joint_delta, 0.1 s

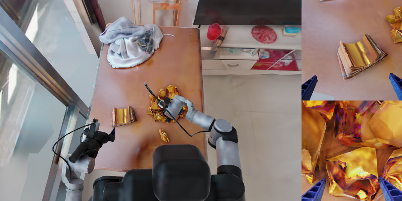R joints -70 -27 66 -67 -55 73 -85, 467 -92 37, 23 1 -97, 77 -61 17, 77. L joints 24 36 26 -142 57 59 96, 342 312 217, 78 -23 -58, -27 -96 3, 103. Camera 47 46 1258, 39 1 -92, -2 -100 -2

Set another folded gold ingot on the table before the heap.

R500503502506500499493484
